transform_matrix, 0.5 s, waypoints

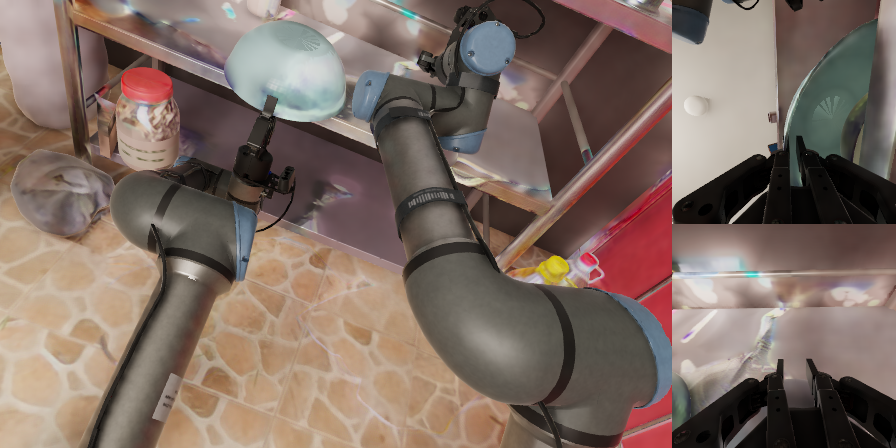R 925 -127 588, 82 2 -57, 3 -100 1, 27. L 733 171 489, 31 1 95, 95 3 -31, 10. Camera -5 9 998, 70 -5 -72, 24 -92 30
right matrix: 0.571 0.029 0.820 0.925 0.022 -1.000 0.020 -0.127 0.820 0.007 -0.572 0.588; gripper: 0.027
left matrix: 0.032 0.950 0.310 0.733 -0.999 0.031 0.008 0.171 -0.002 -0.311 0.951 0.489; gripper: 0.010

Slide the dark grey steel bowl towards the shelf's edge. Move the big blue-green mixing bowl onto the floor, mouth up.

right matrix: 0.573 0.029 0.819 0.925 0.022 -1.000 0.020 -0.127 0.819 0.007 -0.573 0.588
left matrix: 0.030 0.950 0.311 0.703 -1.000 0.029 0.008 0.170 -0.002 -0.311 0.950 0.494; gripper: 0.000
